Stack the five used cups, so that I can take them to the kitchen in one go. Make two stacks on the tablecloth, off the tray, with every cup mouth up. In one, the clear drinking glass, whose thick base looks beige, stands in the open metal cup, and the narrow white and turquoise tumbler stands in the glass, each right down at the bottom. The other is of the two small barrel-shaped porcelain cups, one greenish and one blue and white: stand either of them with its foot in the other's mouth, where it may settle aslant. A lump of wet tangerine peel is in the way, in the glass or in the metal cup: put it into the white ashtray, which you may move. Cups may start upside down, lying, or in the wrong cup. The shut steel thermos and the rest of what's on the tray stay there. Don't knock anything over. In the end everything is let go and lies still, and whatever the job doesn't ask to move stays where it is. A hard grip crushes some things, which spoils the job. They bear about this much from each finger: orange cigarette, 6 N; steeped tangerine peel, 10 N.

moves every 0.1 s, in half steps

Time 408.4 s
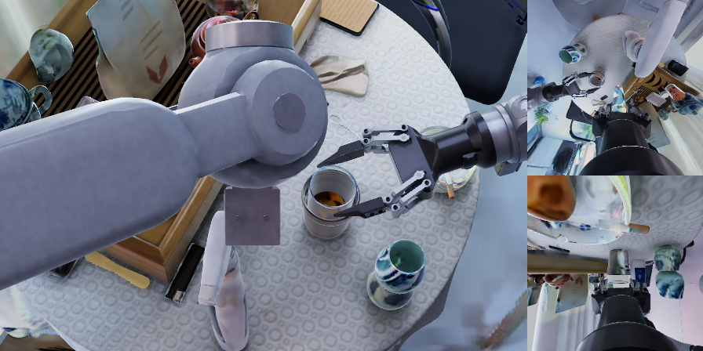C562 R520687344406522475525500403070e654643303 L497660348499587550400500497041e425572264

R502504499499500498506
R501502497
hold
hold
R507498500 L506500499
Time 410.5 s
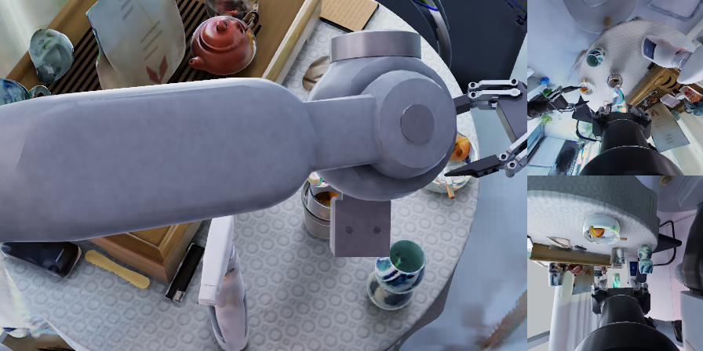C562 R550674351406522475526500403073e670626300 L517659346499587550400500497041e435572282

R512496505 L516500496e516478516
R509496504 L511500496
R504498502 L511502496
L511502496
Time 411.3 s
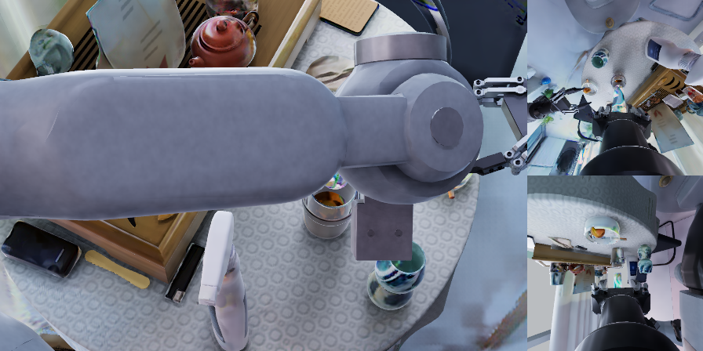C562 R551674352406522475526500403073e670625300 L521658345499587550400500497041e439567285

hold
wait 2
L502512499
L501522497
L499544498
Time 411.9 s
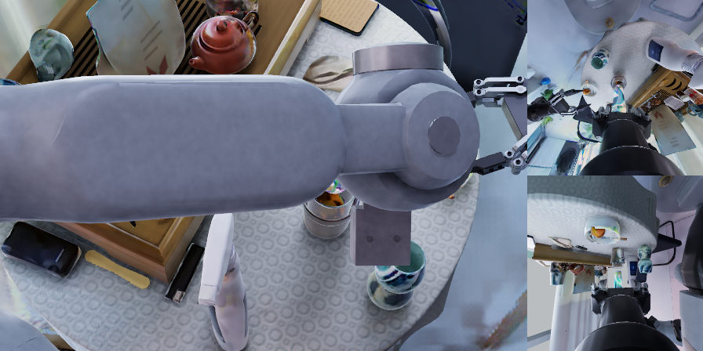C562 R551674352406522475525500403073e670625300 L521662345499587550400500497041e439569286

L500560500
L498568497
L499558498
L499546498
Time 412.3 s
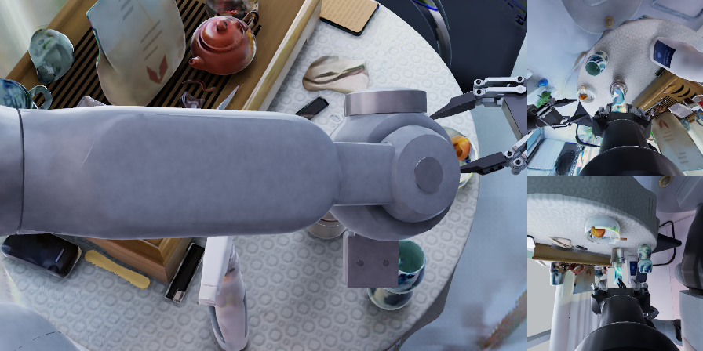C562 R551674352406522475525500403073e670625300 L521674345499587550400500497041e441575289

L500524500
L498520501
L499522503
L499524498
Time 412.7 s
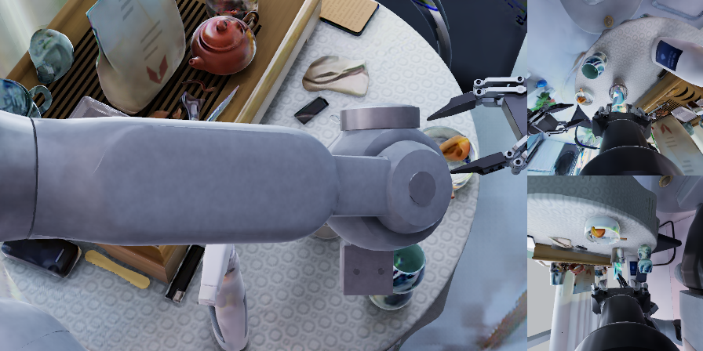C562 R551674352406522475525500403073e670625300 L521678345499587550400500497041e441577290

L500518500
L500516500
L500514500
L500508500
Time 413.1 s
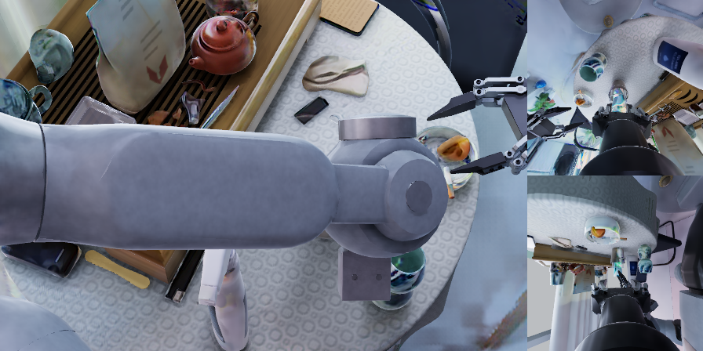C562 R551674352406522475525500403073e670625300 L521681345499587550400500497041e442579291

L500508500
L500510500
L502512499
L501506502e500514500
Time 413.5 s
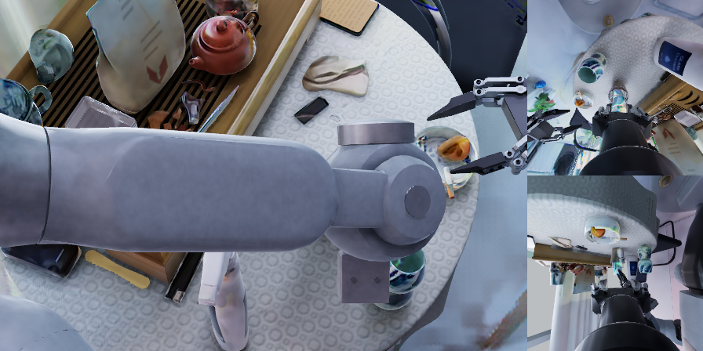C562 R551674352406522475525500403073e670625300 L521683345499587550400500497041e442580291

Le497512499
hold
hold
hold
L499500498500500500518
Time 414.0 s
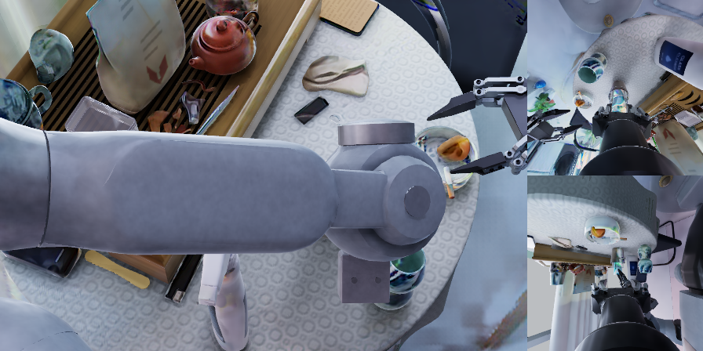C562 R551674352406522475525500403073e670625300 L521683345499587550400500497041e442581291

L499500498500500500518
L499500498500500500516
L502500499500500500506
hold
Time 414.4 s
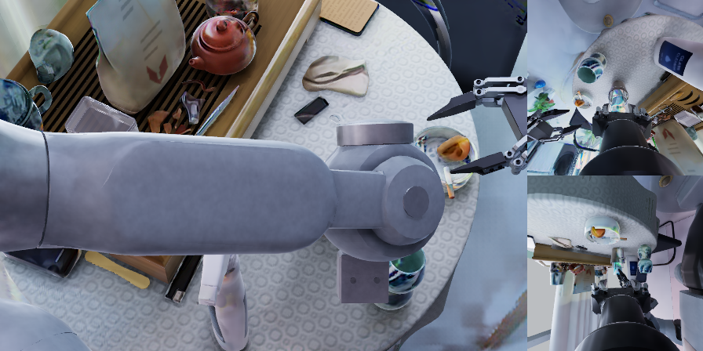C562 R551674352406522475525500403073e670625300 L521683345499587550400500497057e441581291

hold
hold
L501492497
L500484493
L499456482
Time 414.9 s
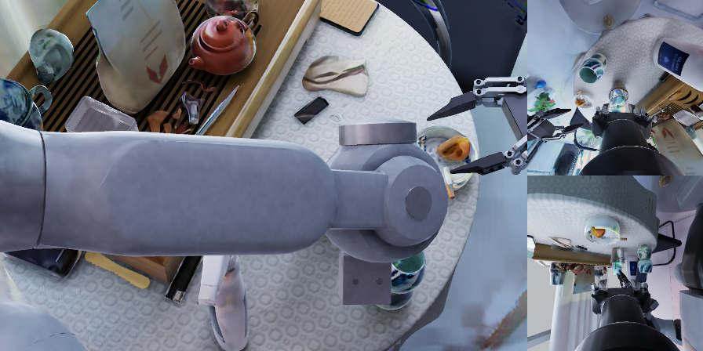C562 R551674352406522475525500403073e670625300 L521681344499587549400500497058e441580290

L501434474
L505418469
L504416463
L503434473
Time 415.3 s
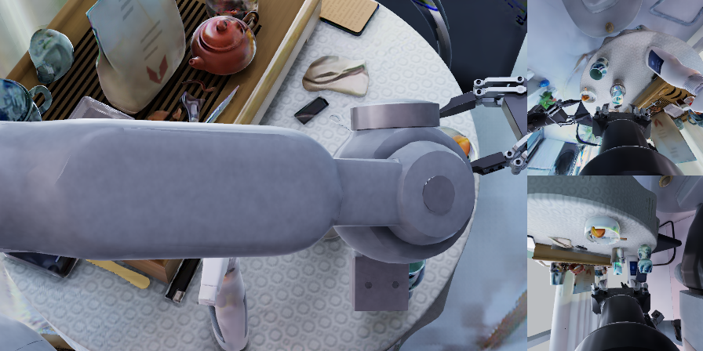C562 R551674352406522475525500403073e670625300 L521665338499587550400500497058e438572286

L503454482
L499480491
L499492498
hold
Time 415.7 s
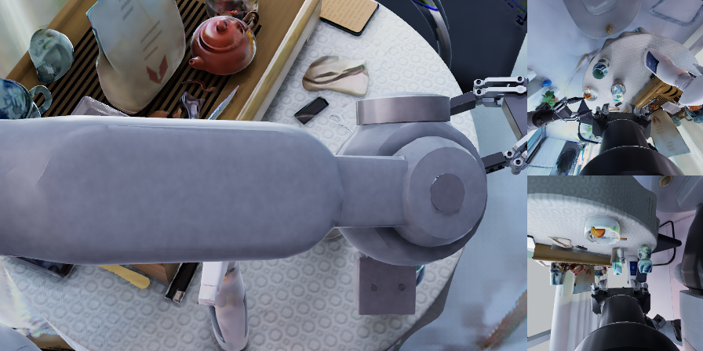C562 R551674352406522475525500403073e670625300 L521661336499587550400501497058e437570284

hold
hold
hold
hold
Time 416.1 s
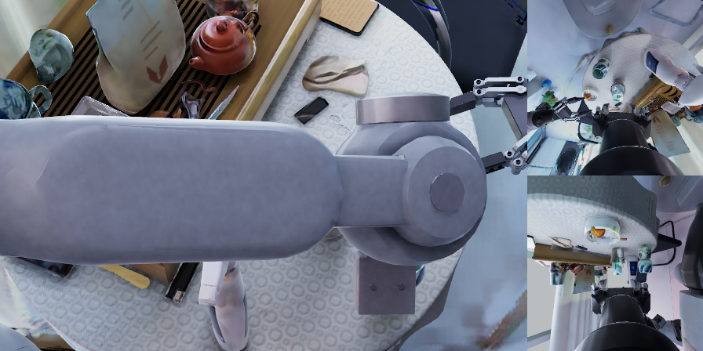C562 R551674352406522475525500403073e670625300 L521661336499587550400501497058e437570284

hold
hold
hold
hold
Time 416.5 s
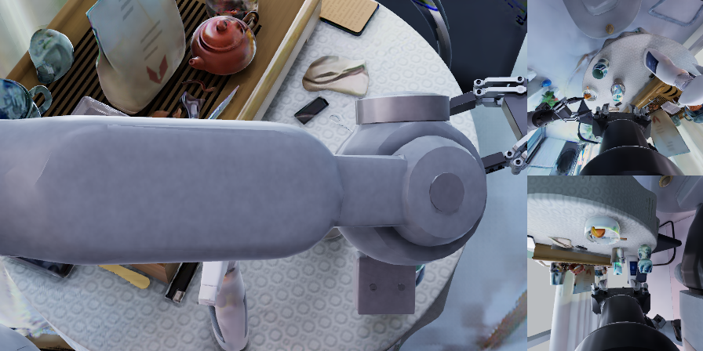C562 R551674352406522475525500403073e670625300 L521661336499587550400500497058e437570284

hold
hold
hold
hold
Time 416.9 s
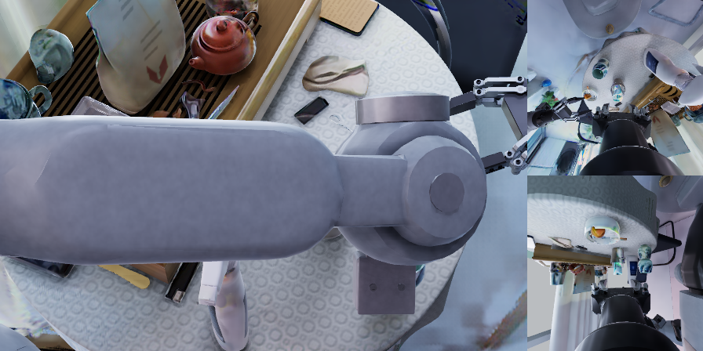C562 R551674352406522475525500403073e670625300 L521661336499587550400500497058e437570284

done
